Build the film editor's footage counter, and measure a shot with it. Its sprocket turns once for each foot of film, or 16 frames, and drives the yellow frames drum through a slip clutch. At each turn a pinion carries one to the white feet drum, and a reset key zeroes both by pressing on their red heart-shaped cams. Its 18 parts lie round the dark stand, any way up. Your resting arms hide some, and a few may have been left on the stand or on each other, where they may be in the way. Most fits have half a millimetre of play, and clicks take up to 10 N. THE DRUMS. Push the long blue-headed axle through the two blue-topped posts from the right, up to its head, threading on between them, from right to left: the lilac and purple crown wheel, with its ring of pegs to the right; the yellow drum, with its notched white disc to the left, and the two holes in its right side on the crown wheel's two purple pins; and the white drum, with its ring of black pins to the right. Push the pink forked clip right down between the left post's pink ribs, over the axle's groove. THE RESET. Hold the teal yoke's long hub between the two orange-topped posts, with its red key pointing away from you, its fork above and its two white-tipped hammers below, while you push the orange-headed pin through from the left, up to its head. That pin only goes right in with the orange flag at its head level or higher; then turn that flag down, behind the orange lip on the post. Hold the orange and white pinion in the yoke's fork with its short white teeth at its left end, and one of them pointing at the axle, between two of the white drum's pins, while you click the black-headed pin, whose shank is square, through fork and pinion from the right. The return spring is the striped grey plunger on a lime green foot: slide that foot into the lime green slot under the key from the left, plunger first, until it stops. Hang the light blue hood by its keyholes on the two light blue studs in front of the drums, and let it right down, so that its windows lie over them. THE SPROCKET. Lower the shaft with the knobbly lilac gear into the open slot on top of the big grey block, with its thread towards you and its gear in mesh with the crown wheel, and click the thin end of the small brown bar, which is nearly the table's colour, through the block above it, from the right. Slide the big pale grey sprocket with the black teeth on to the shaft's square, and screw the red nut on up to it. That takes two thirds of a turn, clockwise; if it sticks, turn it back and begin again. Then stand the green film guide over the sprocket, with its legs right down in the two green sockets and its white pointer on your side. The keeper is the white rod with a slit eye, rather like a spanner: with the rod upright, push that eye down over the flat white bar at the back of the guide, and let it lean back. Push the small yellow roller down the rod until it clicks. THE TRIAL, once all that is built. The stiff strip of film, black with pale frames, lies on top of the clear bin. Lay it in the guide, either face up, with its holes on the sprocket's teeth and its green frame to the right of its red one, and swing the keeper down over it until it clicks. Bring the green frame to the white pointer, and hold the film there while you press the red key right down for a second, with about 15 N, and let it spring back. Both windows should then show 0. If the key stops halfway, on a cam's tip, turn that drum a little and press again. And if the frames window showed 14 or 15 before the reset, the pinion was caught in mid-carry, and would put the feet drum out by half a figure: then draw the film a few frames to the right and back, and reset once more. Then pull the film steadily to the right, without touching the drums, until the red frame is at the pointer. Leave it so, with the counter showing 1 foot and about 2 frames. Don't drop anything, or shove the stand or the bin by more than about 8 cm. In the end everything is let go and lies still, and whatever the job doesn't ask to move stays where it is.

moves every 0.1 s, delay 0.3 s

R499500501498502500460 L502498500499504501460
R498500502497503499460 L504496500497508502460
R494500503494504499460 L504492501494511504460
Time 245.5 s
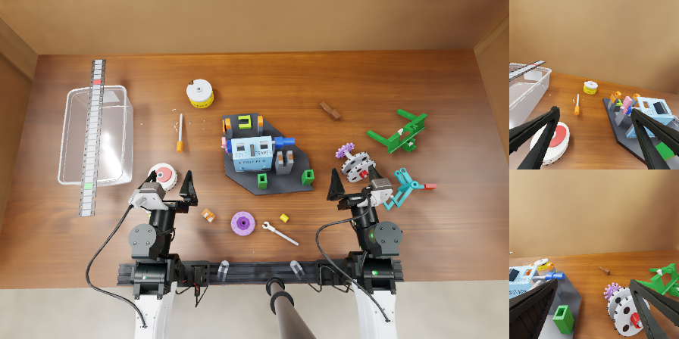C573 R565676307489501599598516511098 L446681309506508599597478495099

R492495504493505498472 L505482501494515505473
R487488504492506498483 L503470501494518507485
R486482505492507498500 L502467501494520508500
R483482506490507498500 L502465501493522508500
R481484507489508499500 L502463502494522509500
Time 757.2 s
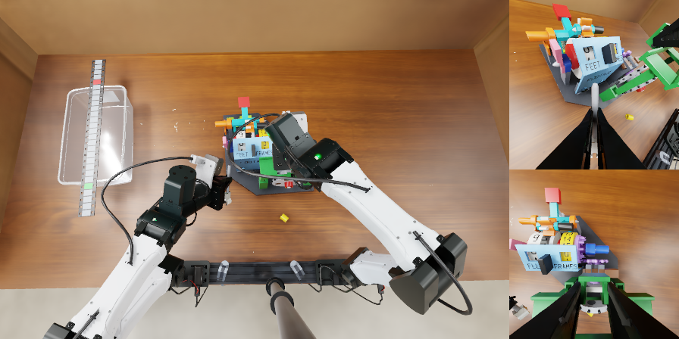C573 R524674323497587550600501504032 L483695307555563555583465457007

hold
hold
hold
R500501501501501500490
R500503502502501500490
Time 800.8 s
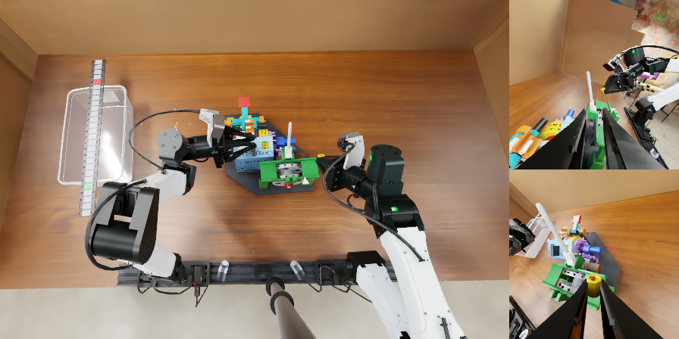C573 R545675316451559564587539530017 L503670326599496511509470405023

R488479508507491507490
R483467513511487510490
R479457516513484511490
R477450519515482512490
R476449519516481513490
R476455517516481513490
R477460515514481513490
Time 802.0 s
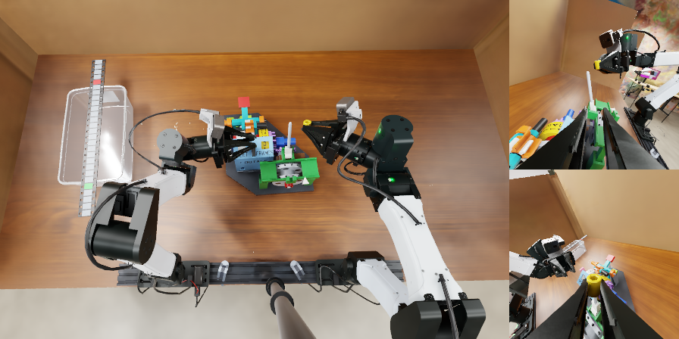C573 R533652329419519555558539571017 L503670326599496511509470405023

R483494508501487509490
R485498507498489507490
R487502507495492505490
R490503504495495503490
R493502502497497502490
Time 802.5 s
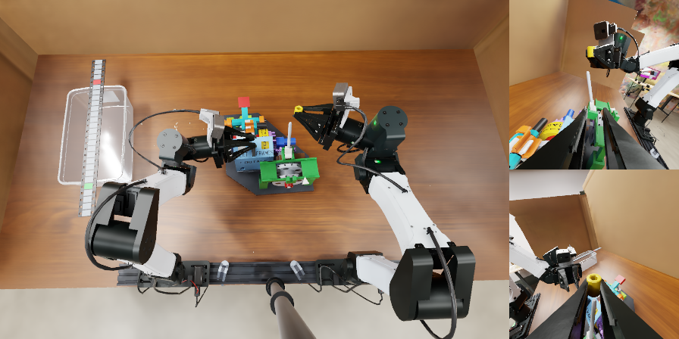C573 R527648335408500540538533586017 L503670326599496511509470405023

R495502501
R496506501
R496511500496499500490
R496515500495499500490
R496516499495500500490
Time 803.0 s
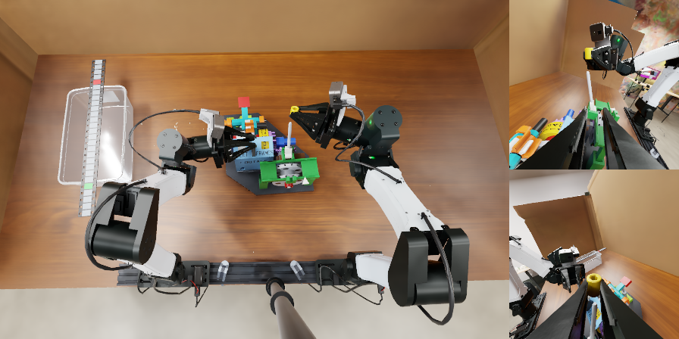C573 R526649335407498536534534588017 L503670326599496511509470405023

R496513500496500500490
R496510501496500500490
R496507502
R496507502
R496507502
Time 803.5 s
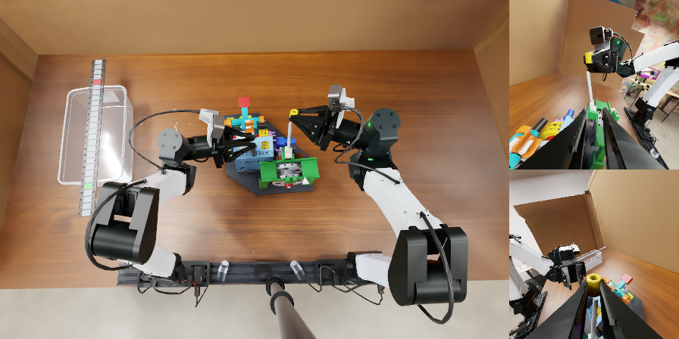C573 R526651334407499536533536587017 L503670326599496511509470405023

R496507502
R497506502
R499505502
R500503501
R500502501
hold
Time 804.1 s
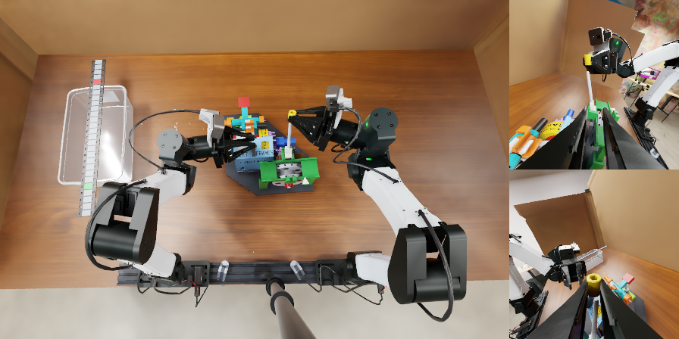C573 R525652334406499535532537587017 L503670326599496511509470405023

hold
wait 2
R500502500
R500503500
R500502500500499499490
R500501500
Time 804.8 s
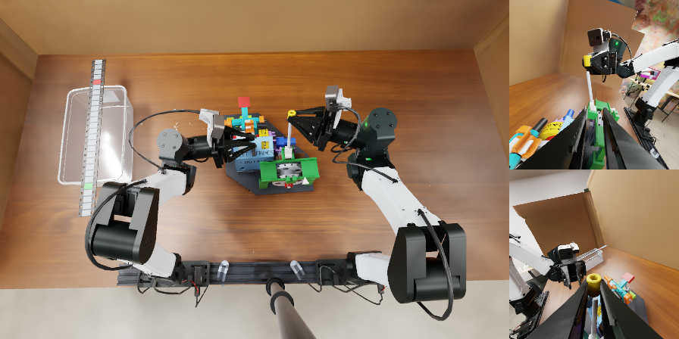C573 R525653335407500535533538586017 L503670326599496511509470405023

R501499500501499498490
R501498500502499498490
R501495500504499498490
R501491500506499498490
R501491500506499498490
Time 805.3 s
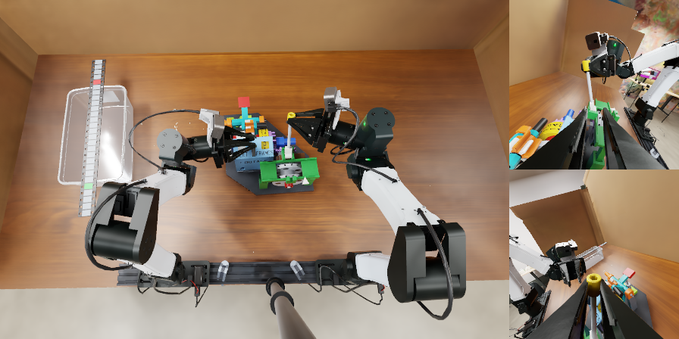C573 R525656335407503535533543584017 L503670326599496511509470405023

R502489501507499498490
R502489501507500498490
R502490502507500498490
R502490502506500498490
R502489503507500498490
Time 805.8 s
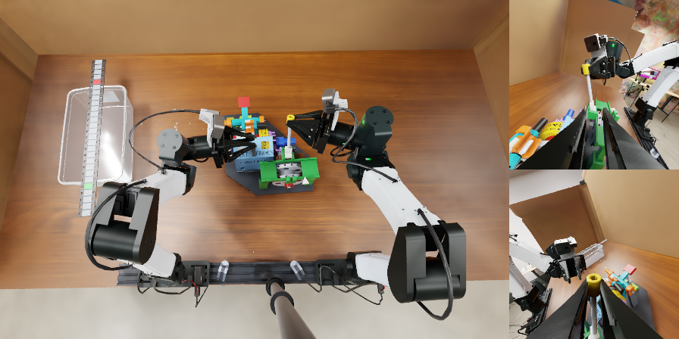C573 R525657334406505534533544584017 L503670326599496511509470405023

R502487503507500498490
R502486503507501498490
R502486503507501499490
R503486504508501499490
R502486504507501499490
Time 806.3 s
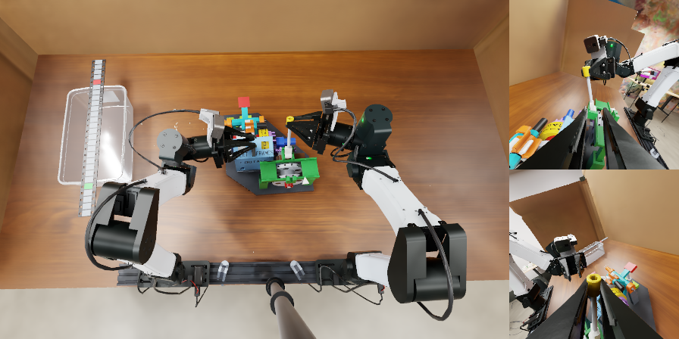C573 R525659334406507533532545583017 L503670326599496511509470405023

R502487503506501500490
R501491501504501500490
R501495499
R500496498
R500497499
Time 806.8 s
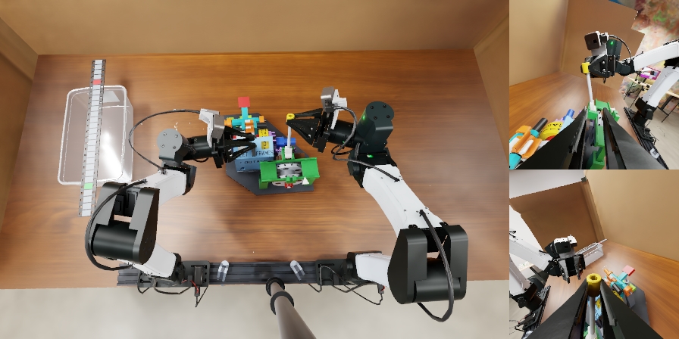C573 R525656335406506534533540585017 L503670326599496511509470405023

R500498499
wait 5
R500501499
R500503499
R500505498
R500507498
R500510497
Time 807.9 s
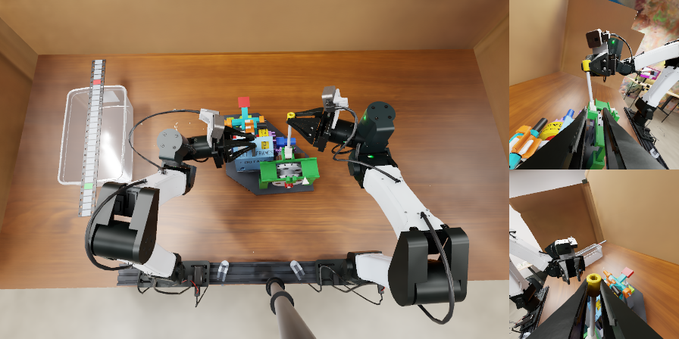C573 R525655335406506534534538586017 L503670326599496511509470405023

R500512496
R500514495497499500490
R500517494496499499490
R500518495495499499490
R500518495495499499490
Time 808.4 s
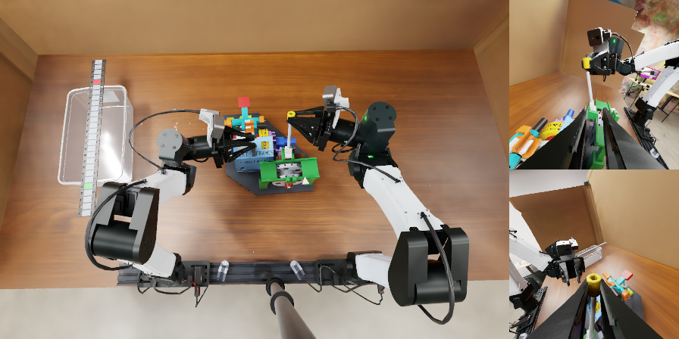C573 R525654335406504534534535587017 L503670326599496511509470405023

R500518495495499500490
R500518495494499500490
R500518495494499500490
R500518495494499500490
R500514496495499500490
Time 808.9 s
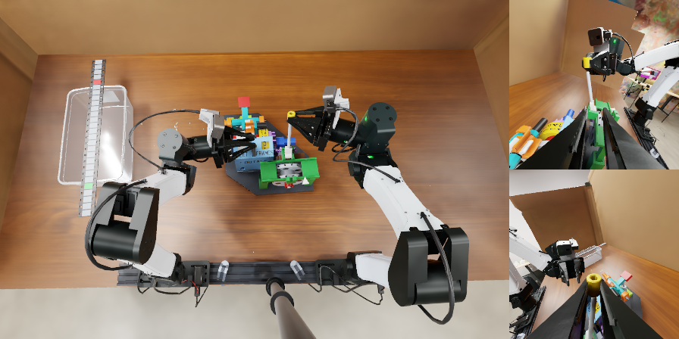C573 R525654334406504535534533588017 L503670326599496511509470405023

R500509498496500500490
R500506500
R500504500
R500503500
R500503500
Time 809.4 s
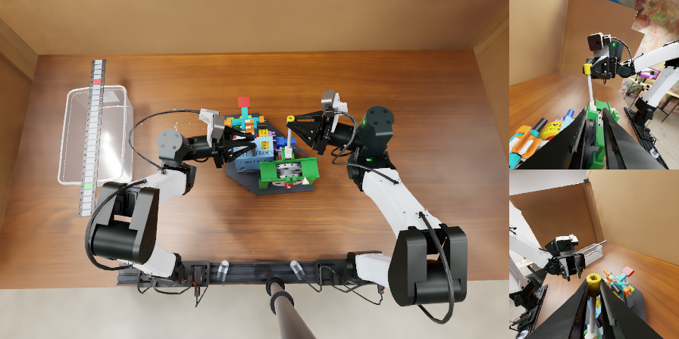C573 R525657333406505534533537587017 L503670326599496511509470405023

R500502501
hold
hold
R500505499
R501508497501500500490
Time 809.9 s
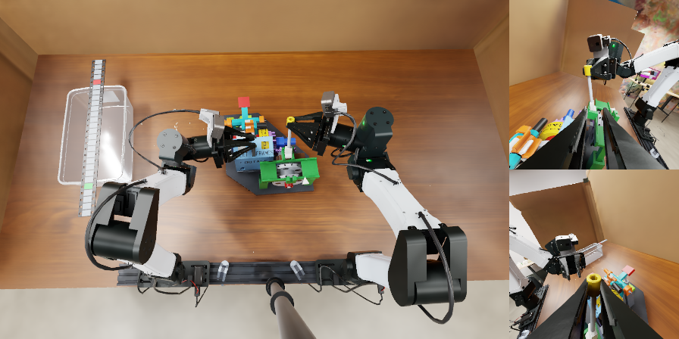C573 R525658333406505534533538586017 L503670326599496511509470405023

R501512496
R501512496
R501512495
R501512495
R501512495
R501513495
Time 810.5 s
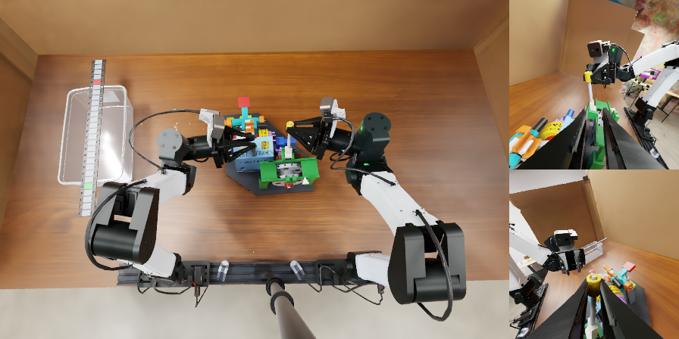C573 R525662331406506534533538586017 L503670326599496511509470405023

R501512496
R501510496
R501508497500500500490
R501507497
R501506497
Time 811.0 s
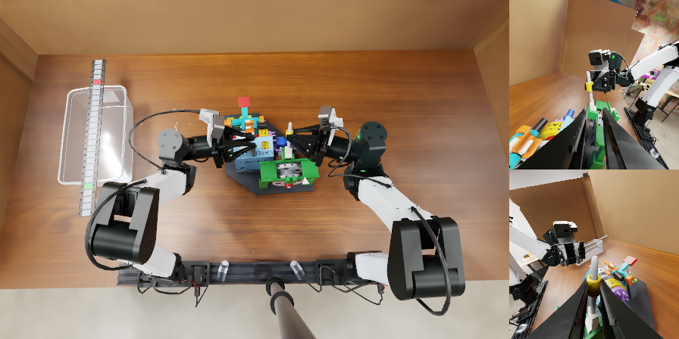C573 R525668329406506534533538586017 L503670326599496511509470405023

R501506497500500500490
R500509497
R500511496498500500490
R501511497497500500490
R500509498
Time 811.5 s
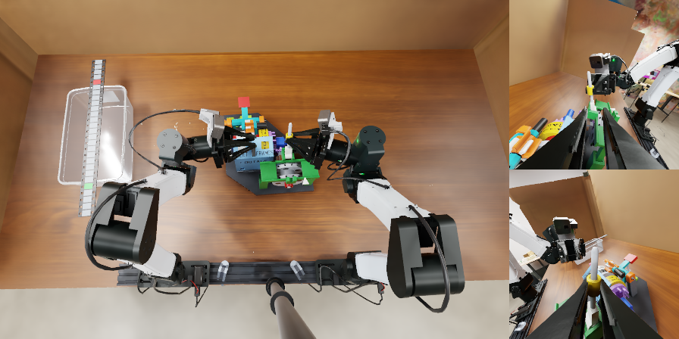C573 R525669328406505534533537587017 L503670326599496511509470405023

R500503499
R500502499
R500502499
R500502499
R500502499
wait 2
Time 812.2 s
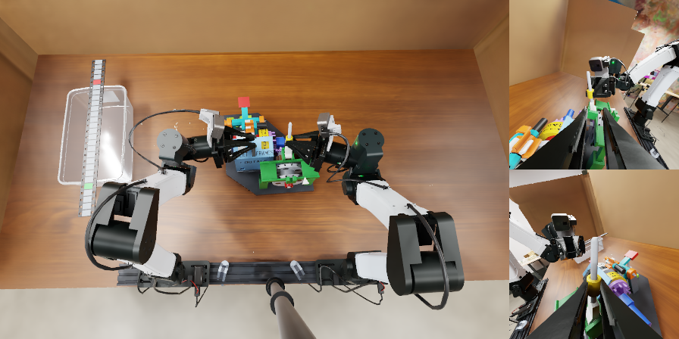C573 R525672327406506534533539586017 L503670326599496511509470405023

hold
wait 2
R500501500
R501502499
R501502499
R501502499
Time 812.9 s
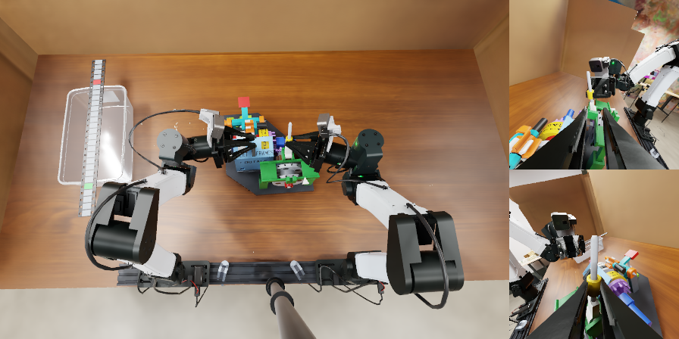C573 R525672327406506534533539586017 L503670326599496511509470405023

R501502499501500501490
R501503499
R501503499
R501503498
R501502499
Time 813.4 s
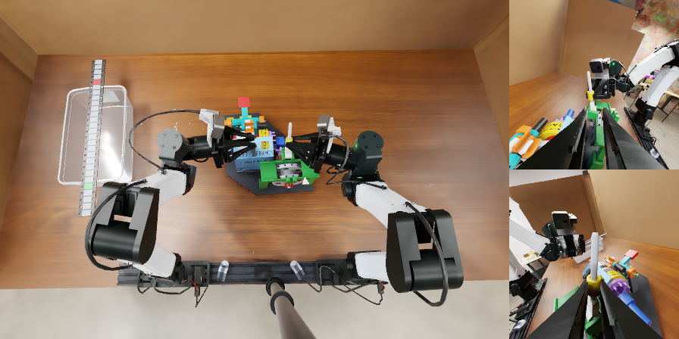C573 R525673327406505534533538586017 L503670326599496511509470405023

R501502499
R501502499500500501490
R501502499
R501503499
R501503498499500501490
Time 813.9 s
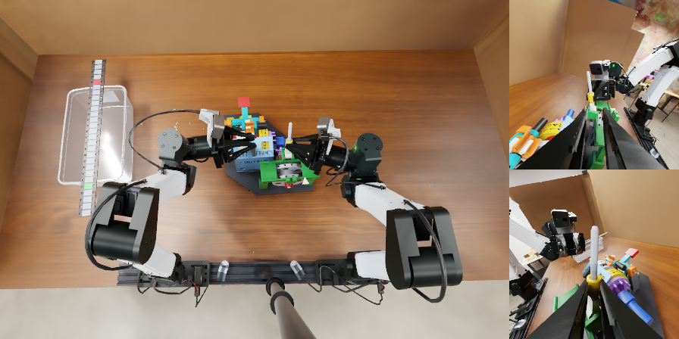C573 R525674326406504534533538586017 L503670326599496511509470405023

R500504498499499501490
R500506498497499500490
R500508497496499500490
R500507497496499500490
R500507497496499500490
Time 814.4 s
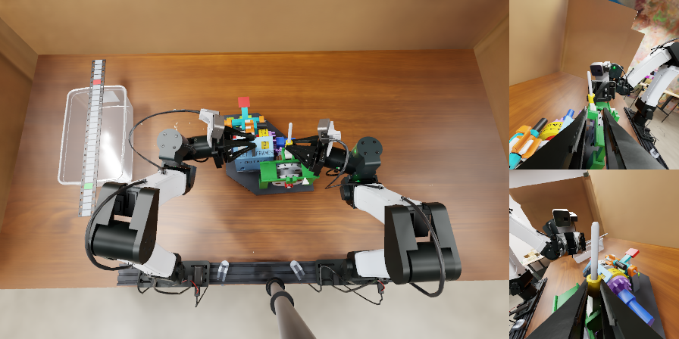C573 R526675326406503534533538586017 L503670326599496511509470405023

R500507497496499500490
R500507497496499500490
R500508497496499500490
R500507497496499500490
R500507497497499500490
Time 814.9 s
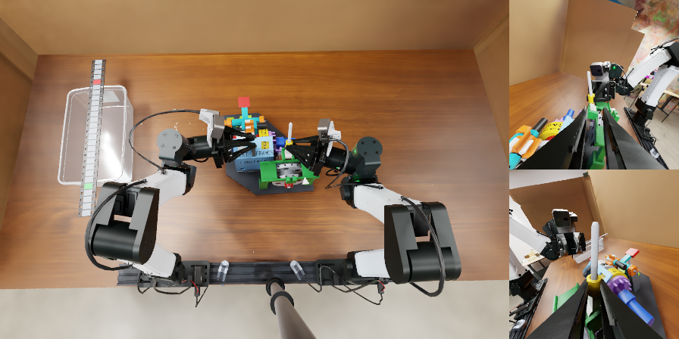C573 R526675326406503534533539586017 L503670326599496511509470405023

R500507497497499500490
R500507497497499500490
R500507497497499499490
R500507497497499499490
R500506497
R500506497
R500506497
R500506497
R500506497
R500506497
R500506497
R500502498500499500490
R500498500502500500490
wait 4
R500499500501500500540 L497503501498499502540
R500499500501500500540 L493506502496498504540
R500498501501500500534 L487504502498497505521
R500496502502501500511 L483496500503496505500
